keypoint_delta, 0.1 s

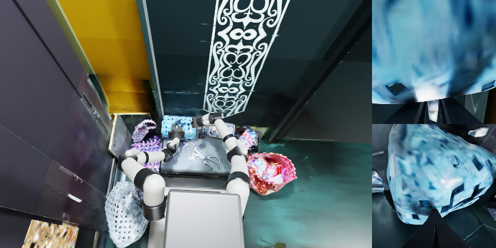R 40 1227 724, -56 77 30, -82 -45 -36, 0. L -62 1215 708, -4 21 98, -100 0 -4, 15. Camera 1340, 0 86 51, 100 0 0

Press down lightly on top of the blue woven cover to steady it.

R500501499502502500502502500 L500500500505500500496500500
